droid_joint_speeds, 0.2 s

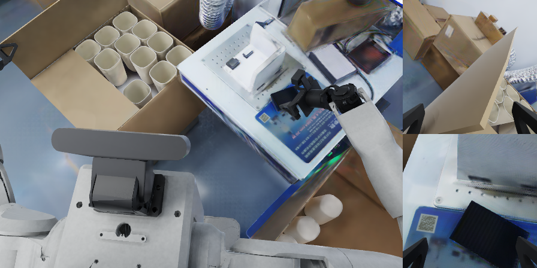R joints -2 -74 12 108 -40 -31 42, 539 -344 91, 40 57 -72, 84 -55 4, 89. L joints 13 44 21 -64 52 44 39, 650 696 110, 91 -31 -27, -9 -79 61, 90. Camera 34 -129 950, 37 8 -93, 10 -99 -4

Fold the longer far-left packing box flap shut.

[0.00, 0.00, 0.00, 0.00, 0.00, 0.00, 0.00, 0.00, -0.37, 0.08, 0.09, -0.52, 0.24, 0.23, -0.26, 0.00]
